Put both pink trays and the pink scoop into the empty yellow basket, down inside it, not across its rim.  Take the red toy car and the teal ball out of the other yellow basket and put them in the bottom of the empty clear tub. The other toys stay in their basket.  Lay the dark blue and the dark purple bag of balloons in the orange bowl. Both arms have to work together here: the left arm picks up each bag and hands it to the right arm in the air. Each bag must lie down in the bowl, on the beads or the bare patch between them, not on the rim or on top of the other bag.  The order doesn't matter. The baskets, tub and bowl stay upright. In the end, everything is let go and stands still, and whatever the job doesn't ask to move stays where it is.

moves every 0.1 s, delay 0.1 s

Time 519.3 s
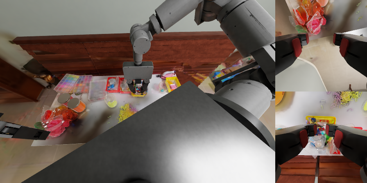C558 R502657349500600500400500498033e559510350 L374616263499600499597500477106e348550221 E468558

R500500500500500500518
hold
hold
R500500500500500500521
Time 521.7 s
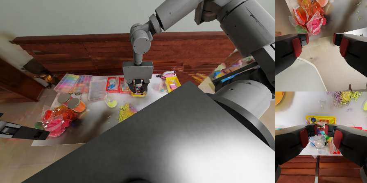C558 R502657349500600500400500498034e559510350 L374616263499600499597500477106e348550221 E468558

R500500500500500500520
hold
R500500500500500500512
hold
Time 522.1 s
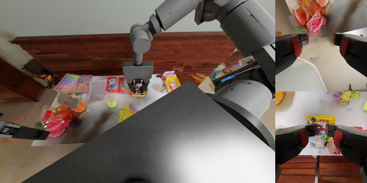C558 R502657349500600500400500498043e559510350 L374616263499600499597500477106e348550221 E468558

hold
R500499500500500500517
hold
R500500500500500500505
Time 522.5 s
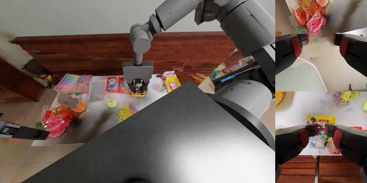C558 R502657349500600500400500498036e559510350 L374616263499600499597500477106e348550221 E468558

R500500500500500500513
hold
R500500500500500500518
hold
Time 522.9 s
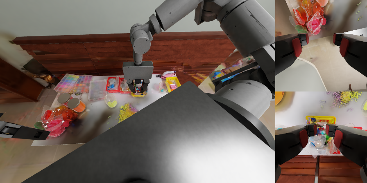C558 R502657349500600500400500498046e559510350 L374616263499600499597500477106e348550221 E468558

hold
R500499500500500500523
hold
R500500500500500500517
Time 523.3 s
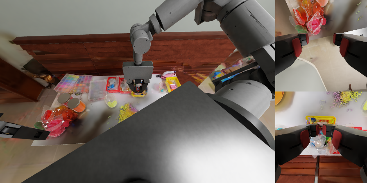C558 R502657349500600500400500498035e559510350 L374616263499600499597500477106e348550221 E468558

hold
hold
R500500500500500500524
hold
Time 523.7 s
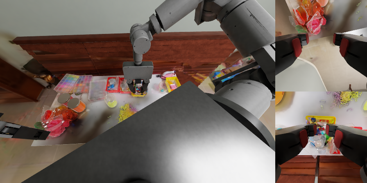C558 R502657349500600500400500498036e559510350 L374616263499600499597500477106e348550221 E468558

R500500500500500500517
hold
hold
R500500500500500500522
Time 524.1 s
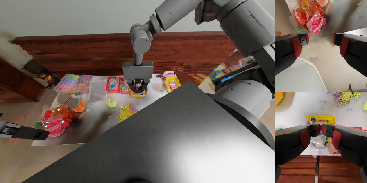C558 R502657349500600500400500498034e559510350 L374616263499600499597500477106e348550221 E468558

R500500500500500500490
hold
R500499500500500500511
hold
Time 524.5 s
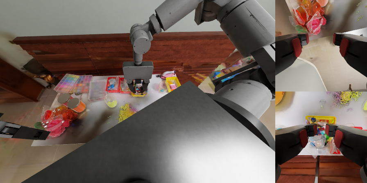C558 R502657349500600500400500498031e559510350 L374616263499600499597500477106e348550221 E468558

R500500500500500500514
hold
hold
R500500500500500500517
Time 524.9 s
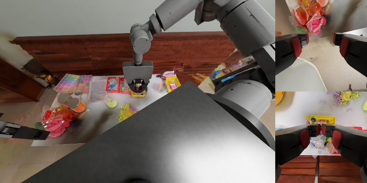C558 R502657349500600500400500498028e559510350 L374616263499600499597500477106e348550221 E468558

hold
hold
R500499500500500500517
hold
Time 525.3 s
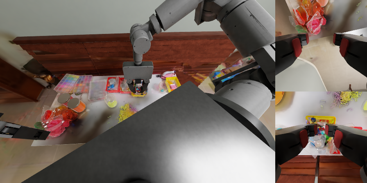C558 R502657349500600500400500498041e559510350 L374616263499600499597500477106e348550221 E468558

hold
R500500500500500500519
hold
hold
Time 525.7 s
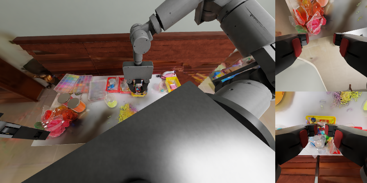C558 R502657349500600500400500498025e559510350 L374616263499600499597500477106e348550221 E468558

R500500500500500500518
R500500500500500500495
hold
R500500500500500500521
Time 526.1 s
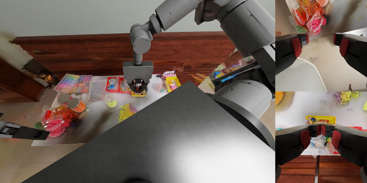C558 R502657349500600500400500498026e559510350 L374616263499600499597500477106e348550221 E468558

hold
hold
R500500500500500500521
hold
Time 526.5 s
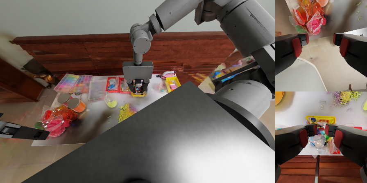C558 R502657349500600500400500498042e559510350 L374616263499600499597500477106e348550221 E468558

hold
R500499500500500500520
hold
hold
